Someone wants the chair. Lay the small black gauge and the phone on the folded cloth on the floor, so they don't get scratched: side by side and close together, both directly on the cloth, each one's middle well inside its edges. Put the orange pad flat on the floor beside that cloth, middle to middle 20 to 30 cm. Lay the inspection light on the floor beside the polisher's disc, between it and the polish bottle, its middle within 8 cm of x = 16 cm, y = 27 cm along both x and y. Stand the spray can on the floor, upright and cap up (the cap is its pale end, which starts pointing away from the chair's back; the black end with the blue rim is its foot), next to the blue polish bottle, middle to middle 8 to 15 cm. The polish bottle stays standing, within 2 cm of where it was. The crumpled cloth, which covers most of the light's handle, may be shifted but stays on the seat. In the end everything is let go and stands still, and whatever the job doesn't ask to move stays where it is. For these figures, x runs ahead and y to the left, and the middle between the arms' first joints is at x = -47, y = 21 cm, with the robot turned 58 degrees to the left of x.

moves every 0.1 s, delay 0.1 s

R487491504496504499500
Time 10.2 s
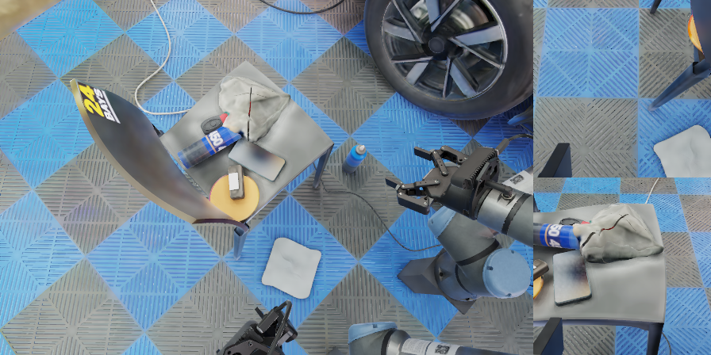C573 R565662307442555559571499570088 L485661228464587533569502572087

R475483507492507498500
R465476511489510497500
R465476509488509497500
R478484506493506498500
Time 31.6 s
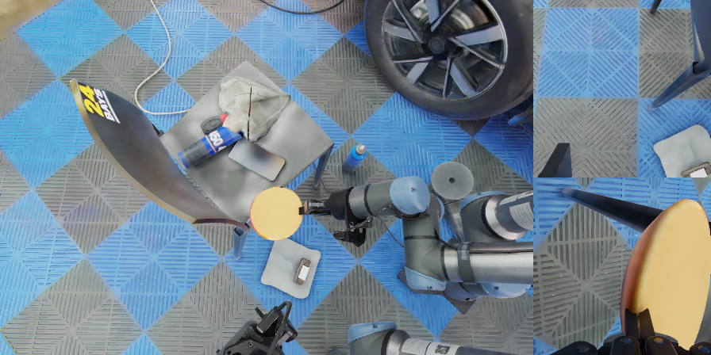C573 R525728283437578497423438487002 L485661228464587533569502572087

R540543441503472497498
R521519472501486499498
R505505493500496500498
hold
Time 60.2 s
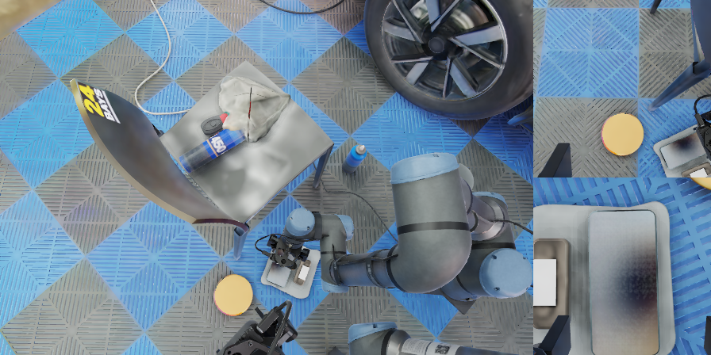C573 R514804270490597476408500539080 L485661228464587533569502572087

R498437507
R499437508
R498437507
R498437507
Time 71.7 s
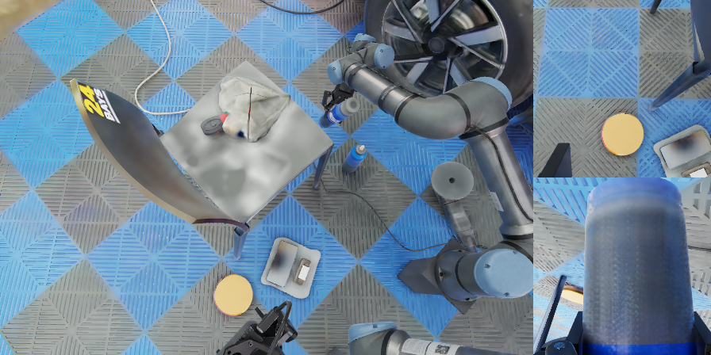C573 R567806397467554423594515471059 L485661228464587533569502572087

R528552482484513487490
R513523491492506494490
R504506498498502499490
hold
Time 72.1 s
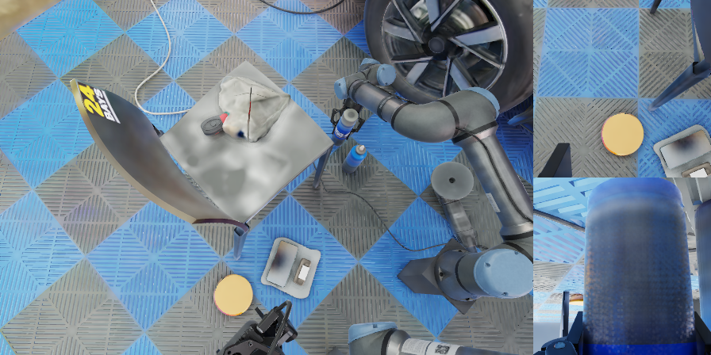C573 R574819392464547419591500459059 L485661228464587533569502572087

hold
hold
hold
R500503501499500500490
R500507501
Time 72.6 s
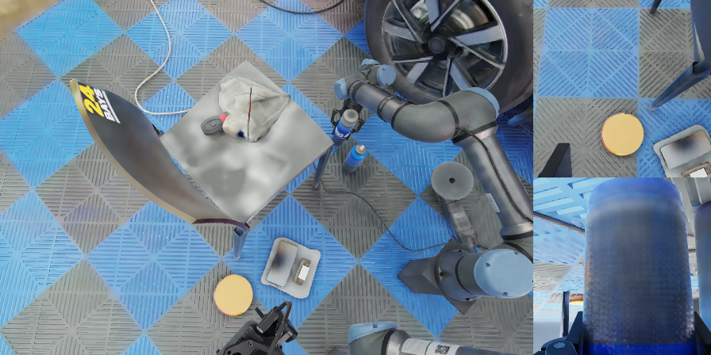C573 R574819392464547419591500459059 L485661228464587533569502572087

R499513501
R500517499
R500518499
R500515499
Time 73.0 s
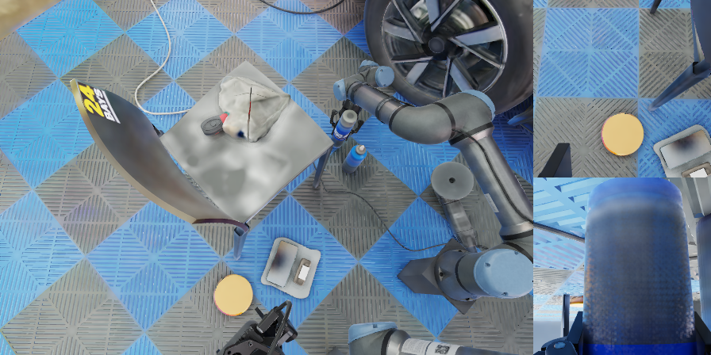C573 R574824393464546419591500459059 L485661228464587533569502572087

R500512499
R500508499
R500506499
R500504499499500501519
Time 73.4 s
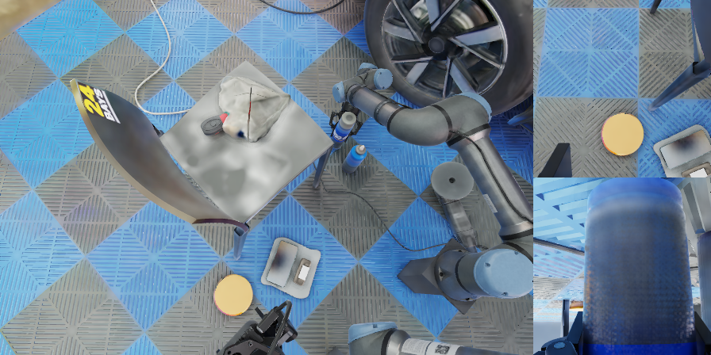C573 R574826393464546419591500459059 L485661228464587533569502572087

R500503499499500501519
R501502499500500500519
R501502499500500499514
R501502499
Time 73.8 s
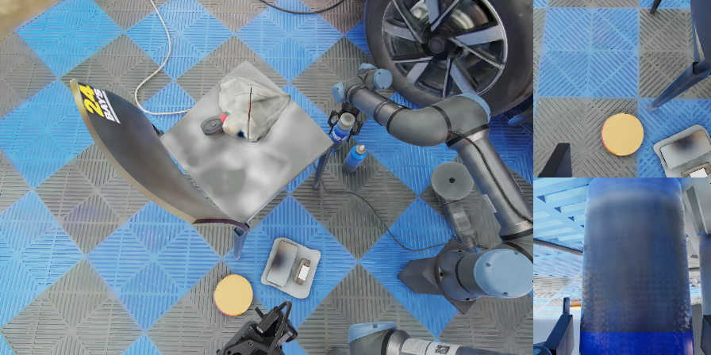C573 R574827393464546419591500459077 L485661228464587533569502572087

hold
R500502499
R500502499
R500501499
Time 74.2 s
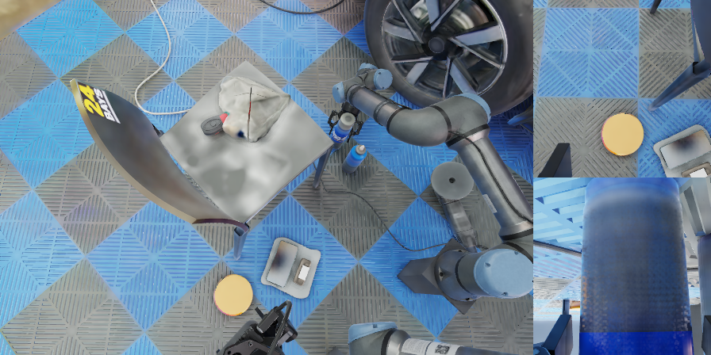C573 R574827393464546419591500459078 L485661228464587533569502572087

hold
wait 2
R507486517
R515473533
R519459543501498501500
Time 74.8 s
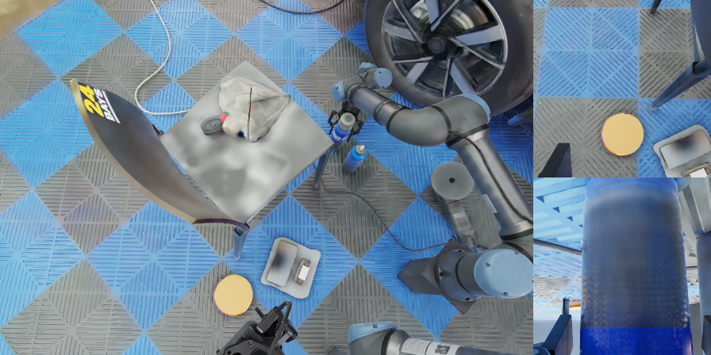C573 R575824396464546419591499459078 L485661228464587533569502572087

R517455538502496502500
R507453526505490505500
R500454515508486507500
R493457504510482509492
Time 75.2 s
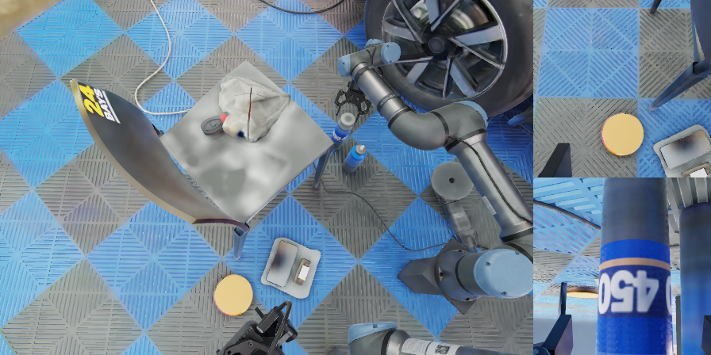C573 R580807408470549418595506469078 L485661228464587533569502572087

R490457502510482509492
R489457502510482509492
R489457502510482509500
R490457501510482509500
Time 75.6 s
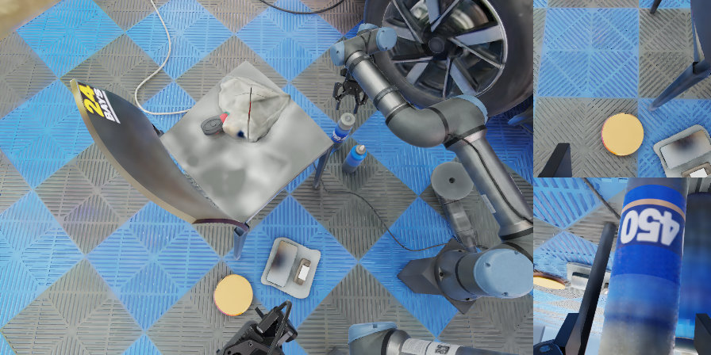C573 R576794409481555419598518489070 L485661228464587533569502572087

R490457502510482509500
R490458501510482509500
R489457502511482509500
R489457501511482509500
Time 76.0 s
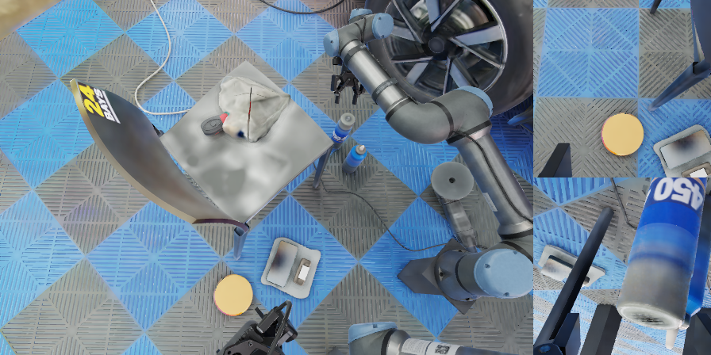C573 R573779409492563423595529514070 L485661228464587533569502572087

R489457502511483509500
R489457502510482509500
R489457502510482509500
R489457502510482509500
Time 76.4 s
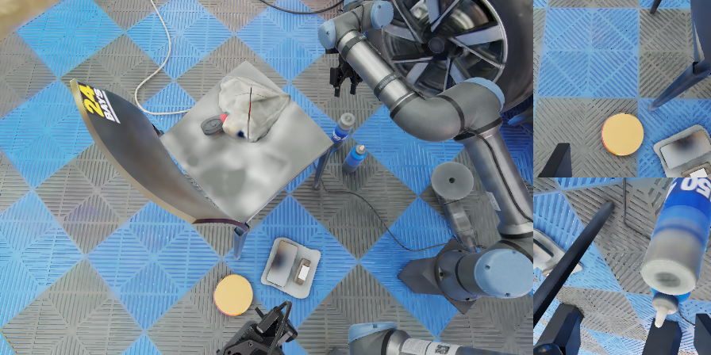C573 R569765410501572431585535538070 L485661228464587533569502572087

R489457502510482509500
R489457502510482509500
R489458502510482509500
R489457502510482509500
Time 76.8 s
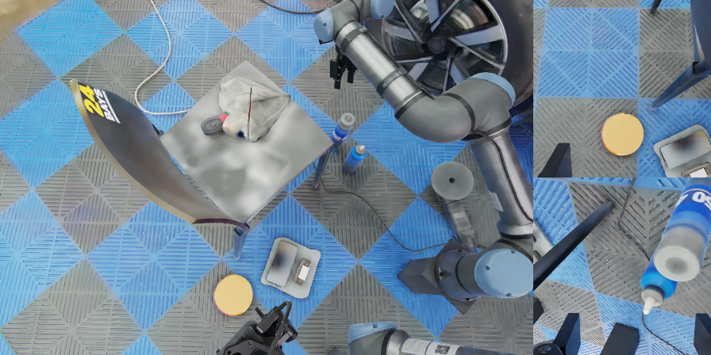C573 R564750410507581441570538560070 L485661228464587533569502572087

R489457502511482509500
R489457502511482509500
R489457501510482509500
R493472501506489506500
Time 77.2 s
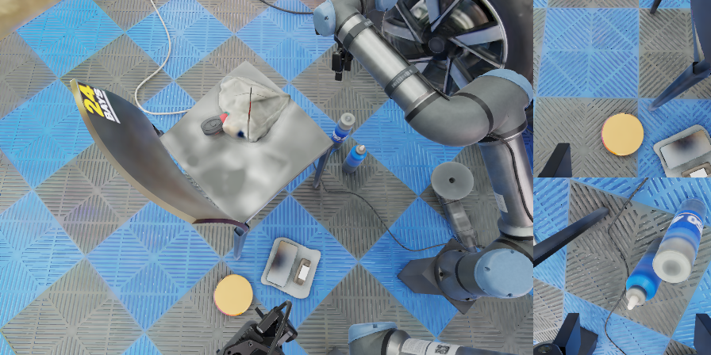C573 R560735411509588454550536579070 L485661228464587533569502572087

R497487500503495502500
hold
R501498501
R500498500
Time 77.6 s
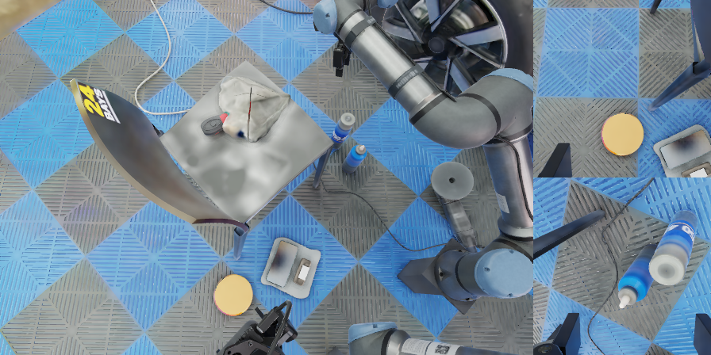C573 R559731411509590458543534584070 L485661228464587533569502572087

R500498500
R500498500
hold
hold
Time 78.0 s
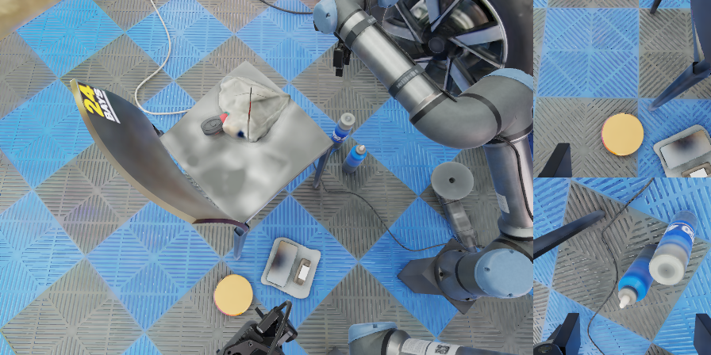C573 R559730411509590458543534584070 L485661228464587533569502572087

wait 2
R490496498502496502500
R461486491507487506500
R421472478514474512500
R387458460520462517500
R371446443524455519500
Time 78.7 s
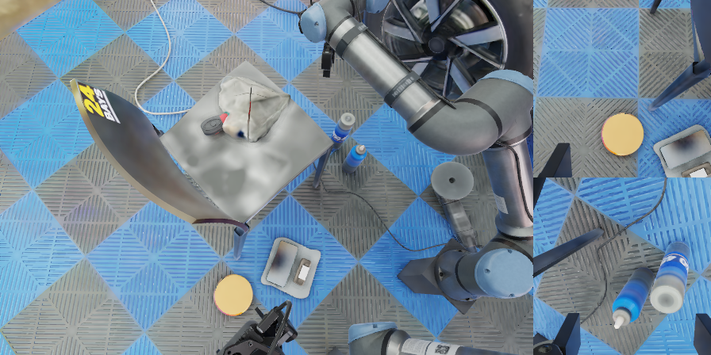C573 R536722405507596474515524596070 L485661228464587533569502572087

R415462458516470513500
R418458451516471513500
R420456444516471514500
R407447428519465516500
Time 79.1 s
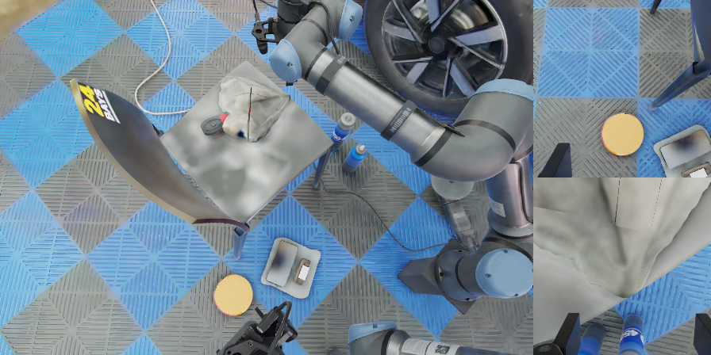C573 R506708389496600495477504597070 L485661228464587533569502572087

R442462449512477510500
R475483476505489504500
R494497494501497501500
hold
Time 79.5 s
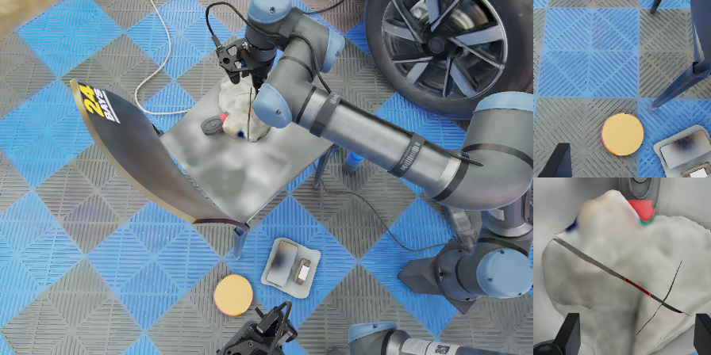C573 R486696372484599506453487587070 L485661228464587533569502572087

hold
hold
hold
R481517497501499501500
R439553487501497503500
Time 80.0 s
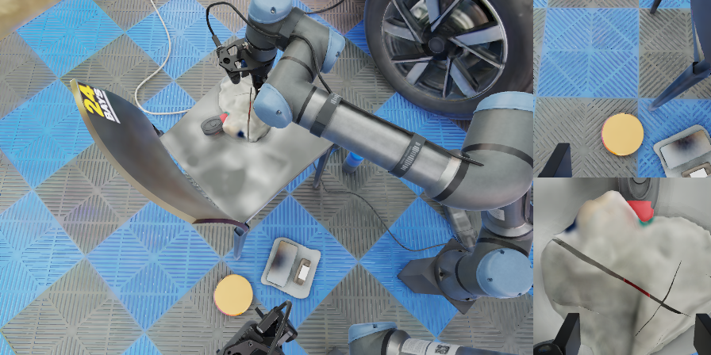C573 R486696373484598506453487587070 L485661228464587533569502572087

R404588473502496505500
R428570478501497503500
R453550481501498502500
R483519493
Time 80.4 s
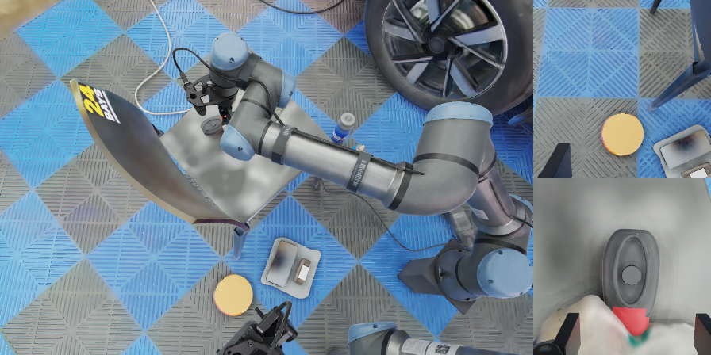C573 R461719366479597507450483585070 L485661228464587533569502572087

R487516494
R499502500
hold
hold
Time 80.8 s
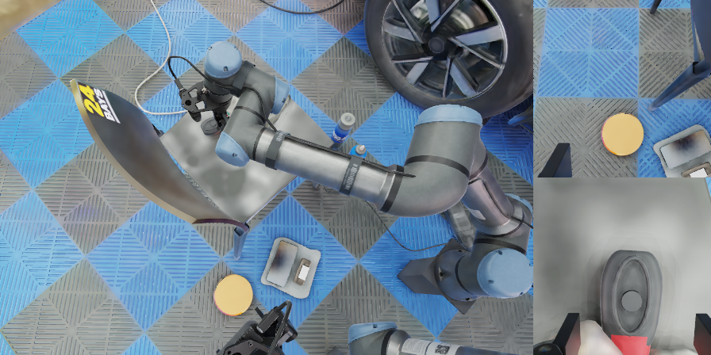C573 R457722364478597507450482585070 L485661228464587533569502572087

R500503500
R500502500
hold
hold
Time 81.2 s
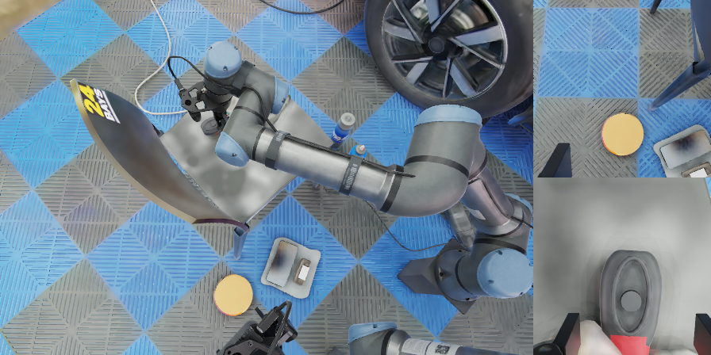C573 R457723364479597507450482585070 L485661228464587533569502572087

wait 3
R499506500500501501500
R497512500500502501500
R496517500499503501500
R496516500499503500500
R497517499499504500500
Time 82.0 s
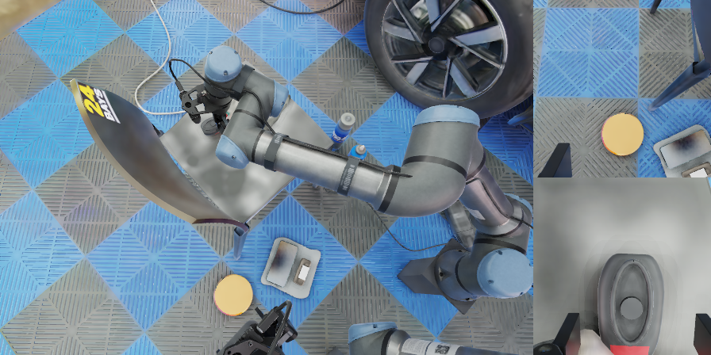C573 R456727364478597508452482586070 L485661228464587533569502572087

R497517499500504501500
R497514499500503501500
R497514500
R496514501
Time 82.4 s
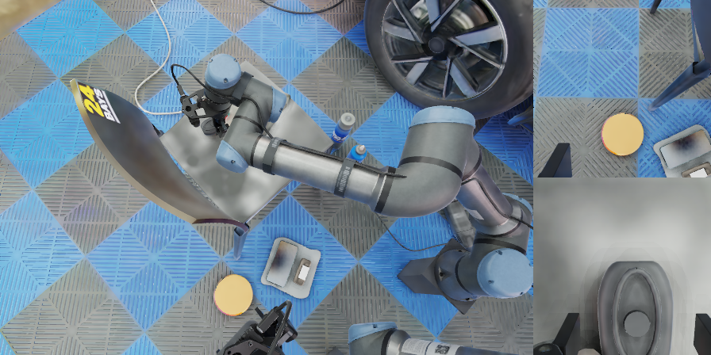C573 R455733364478597508456482588070 L485661228464587533569502572087

R495516501
R497513500
R497509500
R498507500
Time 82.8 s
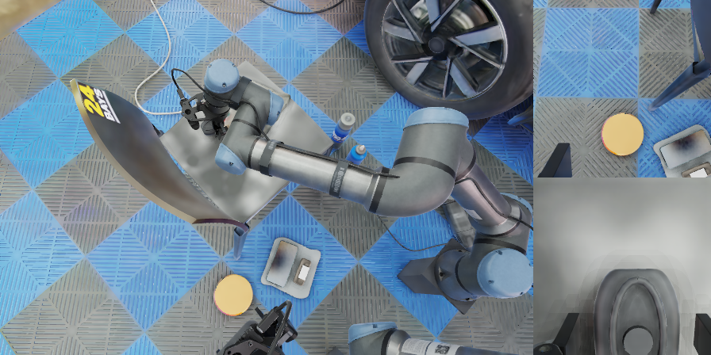C573 R454737365477597508456482588070 L485661228464587533569502572087

R498507500
R499504500
R499502500500500500460
R500501499500500500460
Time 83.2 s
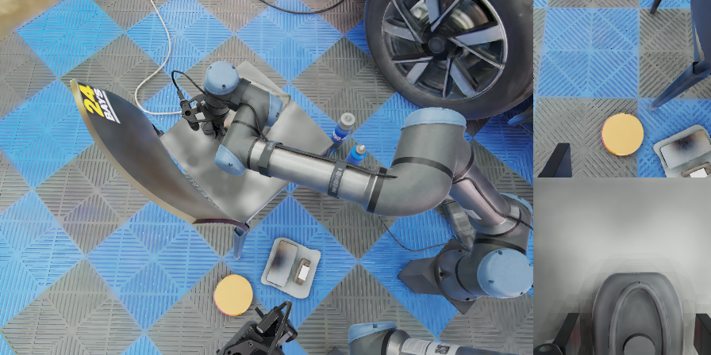C573 R454739365477597508456482588069 L485661228464587533569502572087

R500500499500500500460
R500500499500500500460
R500500499500500500460
R500500499500500500460
